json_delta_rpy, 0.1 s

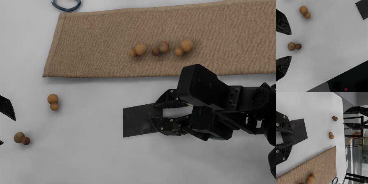R 396 89 10, 13 90 -41, 99 -14 0, 20. L 340 394 59, -8 -22 -97, -95 32 1, 49. Camera 149 -211 710, 35 41 -84, 14 -91 -39

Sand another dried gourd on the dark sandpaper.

{"right": {"grip": 0.20}, "left": {"position": {"x": -0.3, "y": 1.5, "z": -0.9}}}
